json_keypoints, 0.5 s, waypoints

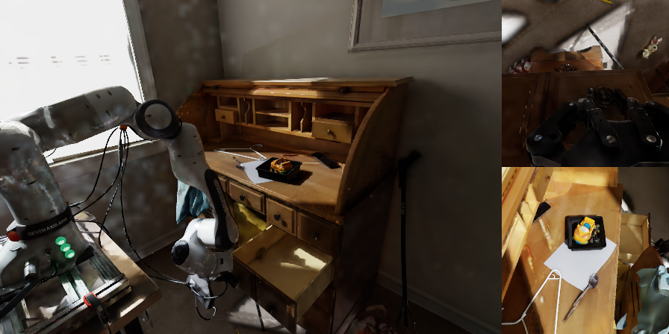R 432 -249 70, 58 -1 -82, 9 99 6, 32. Camera -43 -804 847, 69 62 -38, 65 -76 -6
{"arm": {"points": [362.4, -248.6, 167.7, 429.2, -275.3, 68.2, 433.9, -223.3, 71.1]}}

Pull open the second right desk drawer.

{"arm": {"points": [352.3, -249.1, 170.0, 420.1, -258.9, 71.0, 421.9, -238.9, 72.3]}}
